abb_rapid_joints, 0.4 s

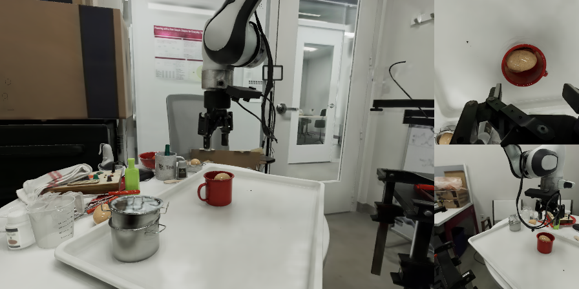R joints -7 36 -4 -110 3 146 -4, 613 -124 166, -1 0 -100, 15 99 0, 88. Camera 346 475 297, 40 -90 -18, -91 -41 2
MoveAbsJ [-7.5,35.8,-4.3,-109.6,2.8,145.8,-3.9], vmax, fine, tool0;
g_MoveTo 87.6;

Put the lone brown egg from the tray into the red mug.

Stop;
